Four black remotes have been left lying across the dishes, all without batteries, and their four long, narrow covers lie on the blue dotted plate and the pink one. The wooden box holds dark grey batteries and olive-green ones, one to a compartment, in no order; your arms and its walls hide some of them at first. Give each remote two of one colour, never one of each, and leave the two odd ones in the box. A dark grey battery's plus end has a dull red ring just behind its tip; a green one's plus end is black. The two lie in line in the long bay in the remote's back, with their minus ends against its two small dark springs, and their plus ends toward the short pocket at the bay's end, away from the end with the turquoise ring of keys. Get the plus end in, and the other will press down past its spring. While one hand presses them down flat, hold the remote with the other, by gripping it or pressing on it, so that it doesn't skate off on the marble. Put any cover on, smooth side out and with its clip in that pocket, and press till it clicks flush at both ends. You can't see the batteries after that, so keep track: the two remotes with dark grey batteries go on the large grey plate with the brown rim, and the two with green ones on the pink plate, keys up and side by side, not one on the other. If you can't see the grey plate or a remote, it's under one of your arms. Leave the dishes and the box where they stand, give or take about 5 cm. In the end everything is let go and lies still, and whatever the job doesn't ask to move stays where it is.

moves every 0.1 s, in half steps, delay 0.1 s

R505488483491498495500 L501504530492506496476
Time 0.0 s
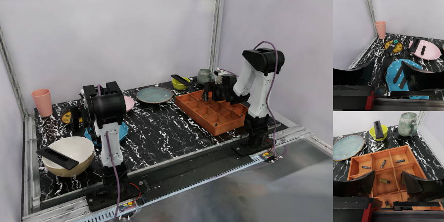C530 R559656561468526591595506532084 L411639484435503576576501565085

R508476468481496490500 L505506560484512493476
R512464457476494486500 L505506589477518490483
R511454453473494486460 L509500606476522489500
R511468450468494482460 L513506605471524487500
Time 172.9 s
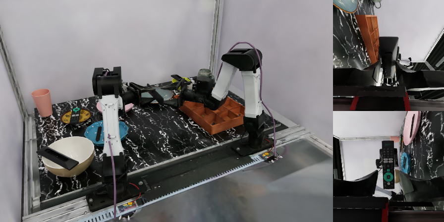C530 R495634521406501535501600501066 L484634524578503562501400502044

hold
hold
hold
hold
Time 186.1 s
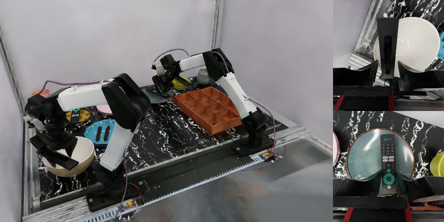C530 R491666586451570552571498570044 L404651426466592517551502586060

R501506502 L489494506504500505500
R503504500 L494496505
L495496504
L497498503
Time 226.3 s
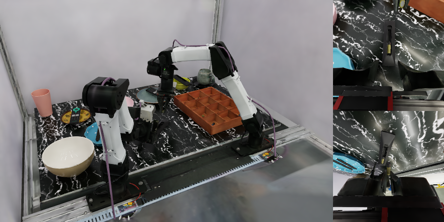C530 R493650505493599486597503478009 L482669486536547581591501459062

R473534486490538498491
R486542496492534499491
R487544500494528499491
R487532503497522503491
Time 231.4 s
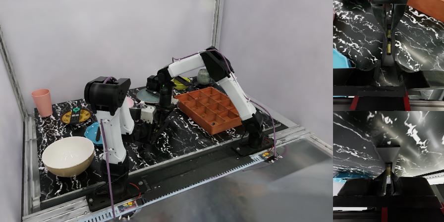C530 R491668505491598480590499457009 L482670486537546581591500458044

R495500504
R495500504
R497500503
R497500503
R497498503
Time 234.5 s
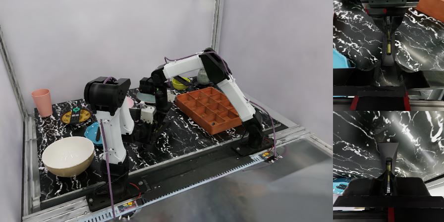C530 R492669505507600507590497457003 L483670486537546580591500458044

R498488507508502501500
R497488505507502502500
R497488503505502503500
R494488499
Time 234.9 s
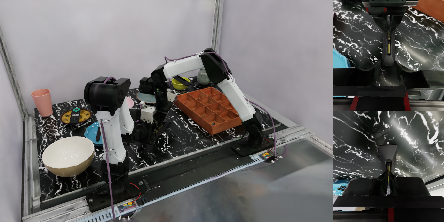C530 R492668507508599511590498456003 L483670486538546580591500458044

R495490497
R496496495
R496502495
R499504496
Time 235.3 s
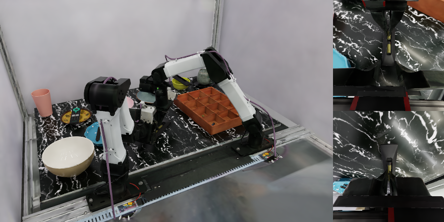C530 R492667507507599512589500455003 L483670486537546580591500458044

R499504496
R499504496
R499504496
R501504494
R502504496
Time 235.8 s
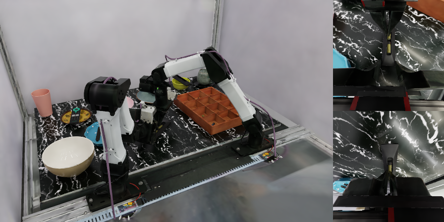C530 R491667507506599512589500455003 L483670486537546580591500458044

R502504496
R503504497
R503502497
hold
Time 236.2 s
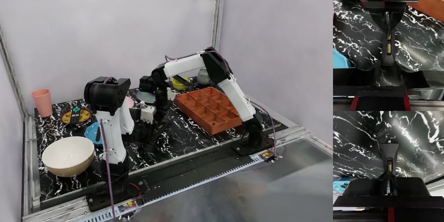C530 R492667506506599511589500455003 L483670486537546580591500458044

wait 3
R500504500
R502508499500498497500
R504514502499500496500
R507520505498500494500
R507522505498500494500
R507524505498500494500
R513536503497500490500
R518548500496500485500
R524562498495500481500
R530574496492500478500
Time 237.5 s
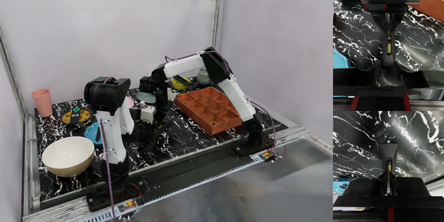C530 R492668506507599511589499455003 L483670486537546580591500458044

R530572496492500478500
R529564497494500479500
R527558499495500481500
R517536502497500487500
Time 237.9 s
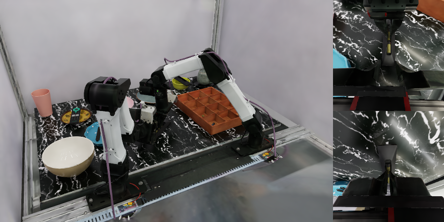C530 R492670506508599510589497455003 L483670486537546580591500458044

R507516505499500493500
R508516504499500493500
R508518504499500493500
R508518504499500493500
R508518504499500493500
R508518504499500493500
R508518504499500493500
R508518504499500493500
R508516504499500493500
R508516504499500493500
R508516504
R508516504
R507516502
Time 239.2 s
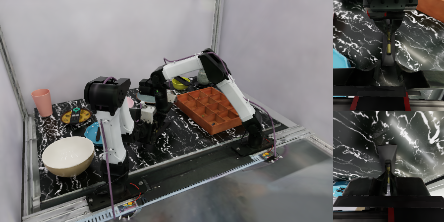C530 R492670506509599510589496455003 L483670486537546580591500458044

R507516502
R506516501
R506516501
R506514501
R507514502
R507516502
R507516502
R506516501
R503506500499500498500
R500498500500500500500
R500472500
R499446498
R500448500
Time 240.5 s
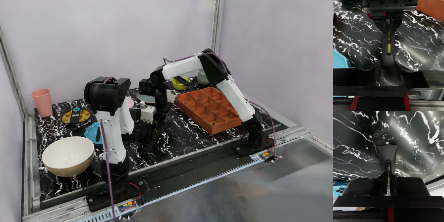C530 R493669506511599509589494456003 L483670486537546580591500458044

R500452500
R489468480502500506500
R479476465503500507500
R473478460503500510500
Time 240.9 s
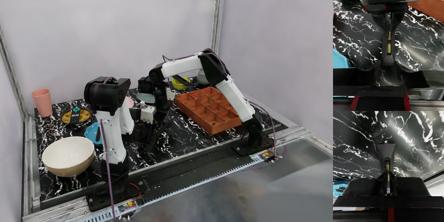C530 R493667505512599509589493456003 L483670486537546580591500458044

R469480456504500512500
R470482463504502512500
R472484471504504512500
R474484477504506512500
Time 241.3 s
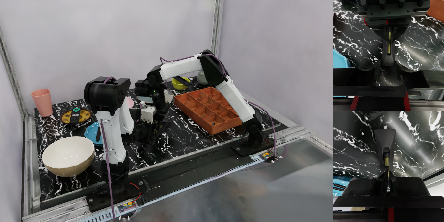C530 R490667498511599509591494458003 L483670486537546580591500458044

R475484479504506512500
R476486480504504512500
R478486482503504510500
R481492490503504510500
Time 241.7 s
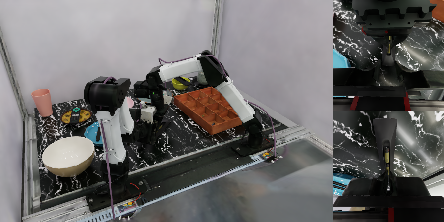C530 R488667496510599510590496458003 L483670486537546580591500458044

R485496494502504509500
R486496496502504509500
R489496496503504507500
R489494496503504507500
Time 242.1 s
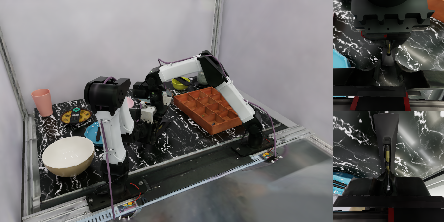C530 R488668495509599510590496457003 L483670486537546580591500458044

R489492496503504507500
R489490496503502507500
R491490495502502506500
R492488496502502506500
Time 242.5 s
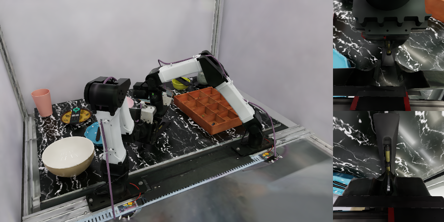C530 R487668495509599511590497456003 L483670486537546580591500458044

R493488495502502506500
R495490497
R495488497
R496486498
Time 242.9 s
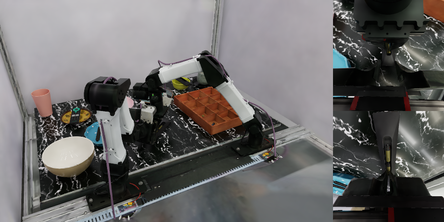C530 R487669495508599512589498455003 L483670486537546580591500458044

R496486498
R496488498
R497488500
R498490501
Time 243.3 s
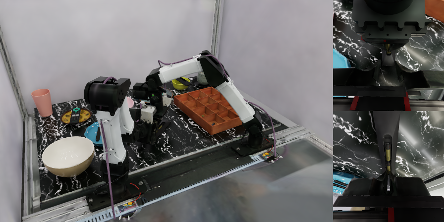C530 R487668495507599512590499456003 L483670486537546580591500458044

R498492501
R498494501
hold
hold
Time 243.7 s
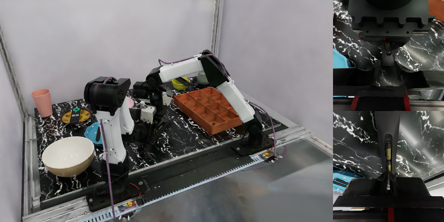C530 R486667495506599512590500456003 L483670486537546580591500458044

hold
R503502503
R504506505497500497500
R506512508
R508518509498502494500
R508522507498502494500
R508524507498502494500
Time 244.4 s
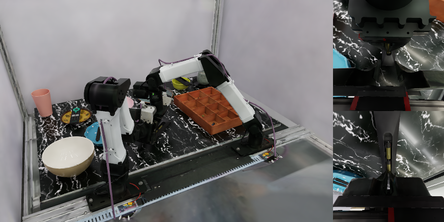C530 R486667495506599511590500456003 L483670486537546580591500458044

R513536507497500490500
R519548505496500485500
R525562503495500481500
R531572500495500478500
R531572500495500478500
R530566502496500480500
R531566503496500480500
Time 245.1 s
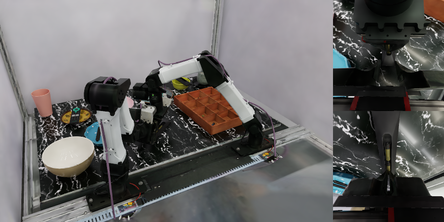C530 R487669494507599511590498455003 L483670486537546580591500458044

R521544504499500486500
R511522507499500493500
R512524506499500493500
R512524506498500491500
R512524506498500491500
R512524506498500491500
R512524506498500491500
R512524506498500491500
R512524506499500493500
R511524504499500493500
R511524504501500492500
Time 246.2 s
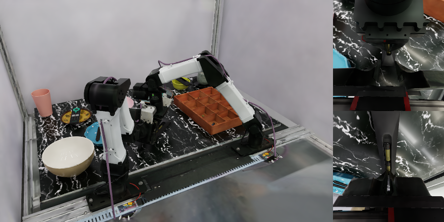C530 R487669495507599510589498455003 L483670486537546580591500458044

R511522504501500492500
R508516504501500494500
R508514504502500493500
R508514504502500493500
R508514504502500493500
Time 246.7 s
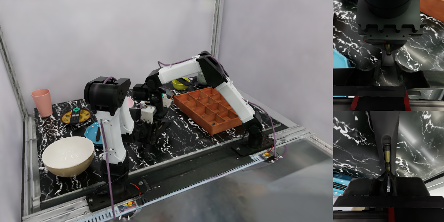C530 R487670495508599509589497455003 L483670486537546580591500458044

R508514504
R508514504
R508514504
R508514504
R508514504
R508514504
R504506502500500497500
R500498500500500500500
R497486500
R496472501
R496444501 L501500502500500500519
R493414501 L501500502500500500519
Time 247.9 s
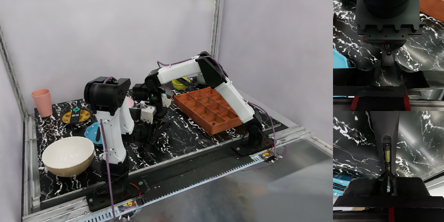C530 R487670495511599509589494455003 L483670486537546580591500458045

R493400511503496516537 L500500500500500500517
R495396519506492529537
R504412527507488543526
R494408533509484559500
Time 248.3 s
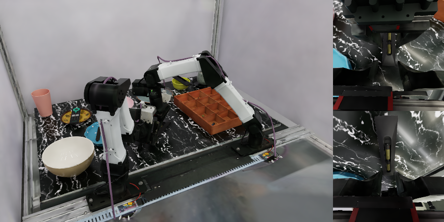C530 R490664497510599509590494457039 L482670486537546581591501458061

R474404534511480574500
R454406535513478582500
R447414533514476584500 L500486503
R444416533514476584500 L501472504
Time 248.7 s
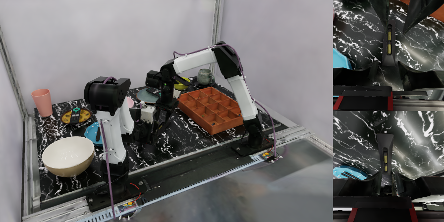C530 R495660502488599511591515462039 L482670486537546581591501458061

R442412534514474584500 L502444506
R441404535517474587500 L505418509
R443400531517474584500 L494412515493496501500
R445400527516474580500 L483424514481492502500
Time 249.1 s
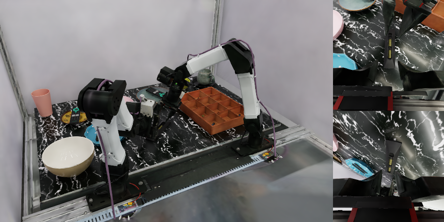C530 R495659508463592511587539468039 L483656490538540584591502458061

R444398523516476574500 L474452509473488504500
R447398520517476571500 L457490517465484505469
R453398518517478569500 L444516530465482505469
R457396517517478569500 L436528544465480505478
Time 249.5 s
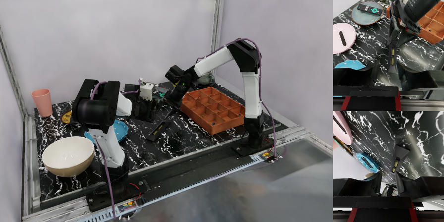C530 R493657512445583510579556474039 L479646496533545583593501463032

R459398513518480560500 L450530533470486504500
R460396512518480560500 L454524535474488503500
R462394510519480562500 L453514541478488502500
R467392514519478565500 L444512558478486502500
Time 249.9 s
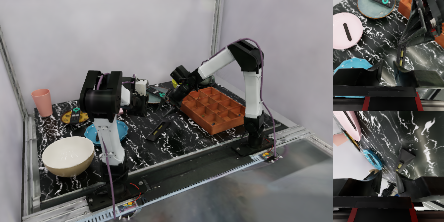C530 R492655514432573509570568478039 L472649504525555580596498471031

R470396511518482557500 L456512544481488502500
R468392511521480558500 L456514541480490504500
R468392508522478559500 L453514541478488502500
R472396510522478562500 L442514555477486503500
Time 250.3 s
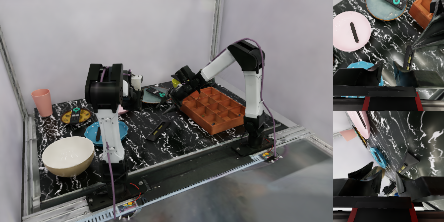C530 R492652517422562508560578481039 L465649514520559578597497478031

R476404509520480556500 L450514540480488504500
R478408508521480555500 L452516536477488503500
R478412505519478555500 L452518536477488503500
R482416507518478557500 L442516552475484505500
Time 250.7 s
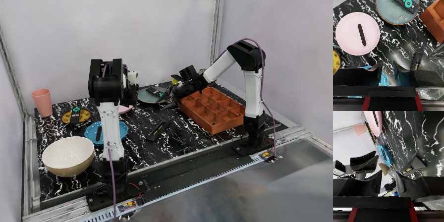C530 R491648521413549507547587486039 L458648525514564576599497484031

R485420504518480550500 L449518536478486502500
R486416501519480552500 L450520530476486502500
R486410501520478553500 L450520530474486503500
R488410504520476556500 L441516548474482503500
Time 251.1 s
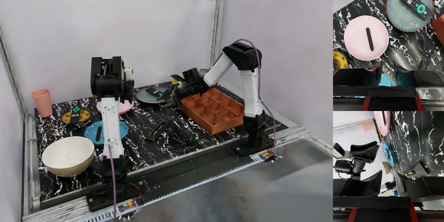C530 R491646524407536504535593489039 L451649534508569572600498491031

R492418499518480550500 L451518532476486502500
R495416497518478550500 L451524525474484500500
R495410494520478553500 L449526523472482500500
R497408497523478554500 L445522537473482499500
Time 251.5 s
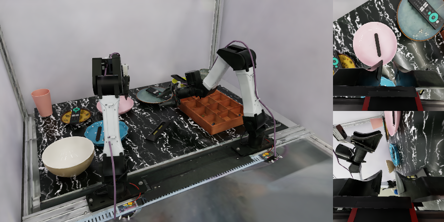C530 R490645527402520501520598491039 L443648547501573569600501498031

R500414497522480549500 L452522526475482497500
R500412490522482539500 L463540505472484497500
R497412484522484534500 L477550490472486497500
R496414483523486528500 L485550491476488496500
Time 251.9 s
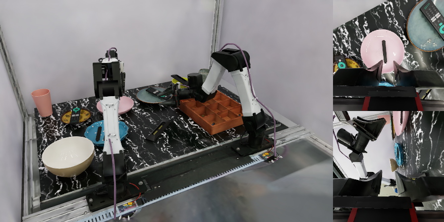C530 R491643528401510498511599492039 L437651554497576564600501504031

R496422485522488524500 L487548490479488496500
R496428485519488520500 L488540489482490497500
R496434488518490519500 L488530492485490497500
R497440493517494517500 L489524493486490499500
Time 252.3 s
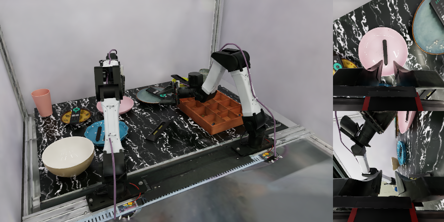C530 R491640527400507495507600494039 L436655555495579561600501506031

R497450497514496514500 L489524493487490497500
R499464498510500510500 L490528490486492499500
R498482501505500503500 L490530488486492499500
L491524486487494497500
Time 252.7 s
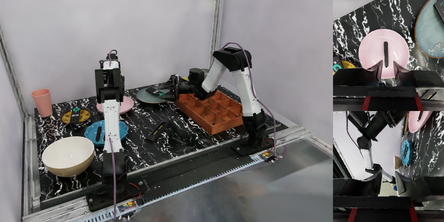C530 R491633526400500493500600502039 L435657557494580560600502508031

R500508503 L493520482487494497500
R500512503 L495514481489494496500
R500512503 L496510483490494498500
R500512503 L496510483492494496500
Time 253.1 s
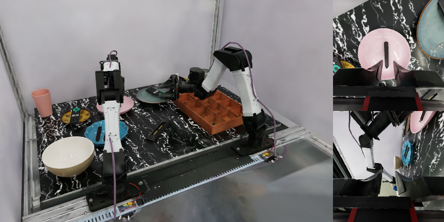C530 R491632526400500493500600502039 L435658557493581559600502509031

R498510501 L496512483490494498500
R498510501 L496510485493496498500
R498508501 L496508488494498499500
R500506503 L495506494
